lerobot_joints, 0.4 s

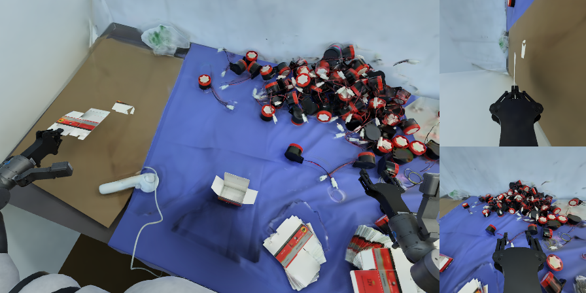R joints -12 56 5 -117 62 28 -4, 499 -293 183, 89 29 -36, 28 -96 -8, 52. L joints 32 35 -56 -83 43 -45 -20, 345 642 129, 96 5 -28, -28 -2 -96, 1. Camera 115 14 807, 45 16 -88, 34 -94 0
{"right_j1.pos": -11.8, "right_j2.pos": 55.5, "right_j3.pos": 4.6, "right_j4.pos": -117.2, "right_j5.pos": 61.6, "right_j6.pos": 27.8, "right_j7.pos": -3.5, "right_grip.pos": 72, "left_j1.pos": 31.6, "left_j2.pos": 34.7, "left_j3.pos": -55.9, "left_j4.pos": -83.5, "left_j5.pos": 42.5, "left_j6.pos": -44.9, "left_j7.pos": -20.2, "left_grip.pos": 2}

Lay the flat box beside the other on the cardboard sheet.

{"right_j1.pos": -6.1, "right_j2.pos": 50.1, "right_j3.pos": 9.7, "right_j4.pos": -118.7, "right_j5.pos": 85.1, "right_j6.pos": 54.6, "right_j7.pos": -39.1, "right_grip.pos": 80, "left_j1.pos": 22.7, "left_j2.pos": 39.4, "left_j3.pos": -49.2, "left_j4.pos": -66.5, "left_j5.pos": 52.5, "left_j6.pos": -42.3, "left_j7.pos": -11.9, "left_grip.pos": 0}
